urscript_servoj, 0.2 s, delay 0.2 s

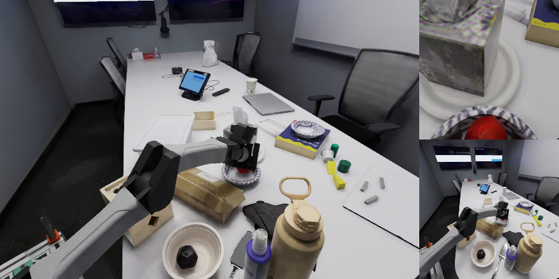R joints 0 164 144 -19 -17 -15, 685 35 33, 75 29 -60, 38 -93 3, 67. Camera 135 -328 561, 60 60 -52, 69 -72 -4
servoj([-0.0045, 2.8588, 2.5165, -0.3347, -0.2953, -0.2647])
rq_move(24)

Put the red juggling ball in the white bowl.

servoj([-0.0039, 2.8720, 2.5239, -0.3663, -0.2726, -0.2475])
